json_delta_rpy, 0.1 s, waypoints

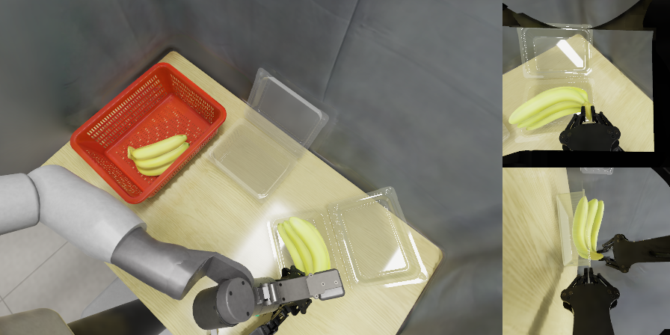R 342 -255 69, 98 -19 -1, 1 -1 100, 3. L 397 -254 109, 46 -48 -75, -60 -79 14, 14. Camera 353 -124 747, 23 22 -95, 68 -73 0

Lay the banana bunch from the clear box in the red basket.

{"right": {"position": {"x": -2.1, "y": -0.2, "z": -4.7}, "rotation": {"roll": 0.2, "pitch": 0.7, "yaw": -0.4}, "grip": 0.35}, "left": {"position": {"x": -0.3, "y": 12.3, "z": 48.6}, "rotation": {"roll": -0.4, "pitch": -0.1, "yaw": -0.1}, "grip": 0.00}}
